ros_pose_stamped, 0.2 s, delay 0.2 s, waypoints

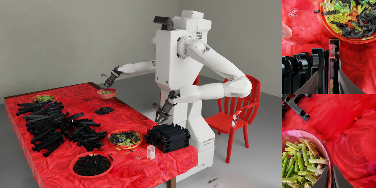R 386 -538 168, 71 2 -70, -29 -90 -33, 8. L 388 280 157, 58 -11 -81, -20 -98 -1, 28. Camera 1347 1508 926, -52 -78 -34, -83 56 0
right_pose: {position: {x: 0.3860, y: -0.5376, z: 0.1682}, orientation: {x: -0.899, y: 0.204, z: -0.374, w: 0.099}}
right_gripper: {position: 0.0078}
left_pose: {position: {x: 0.3876, y: 0.2804, z: 0.1569}, orientation: {x: 0.947, y: -0.095, z: 0.307, w: 0.026}}
left_gripper: {position: 0.0284}

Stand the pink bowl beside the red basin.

right_pose: {position: {x: 0.4066, y: -0.4860, z: 0.1804}, orientation: {x: -0.895, y: 0.193, z: -0.386, w: 0.110}}
right_gripper: {position: 0.0000}
left_pose: {position: {x: 0.4161, y: 0.3080, z: 0.1633}, orientation: {x: 0.942, y: -0.097, z: 0.320, w: 0.026}}
left_gripper: {position: 0.0285}
